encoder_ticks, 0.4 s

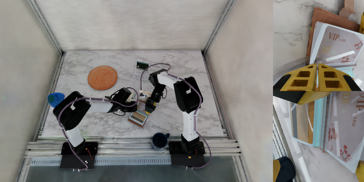R joints 26 118 80 -75 -32 -47, 223 -100 49, -52 34 -78, 72 -31 -62, 93. L joints -45 102 46 2 16 -38, 244 -14 15, 19 -60 -78, -27 -79 55, 0. Camera -173 -10 954, 51 -1 -86, -1 -100 1
2346,3388,2959,1195,1683,1518,93,1541,3206,2570,2070,2230,1614,0

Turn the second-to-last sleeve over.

2356,3359,2959,1182,1659,1514,93,1543,3209,2569,2071,2236,1614,0
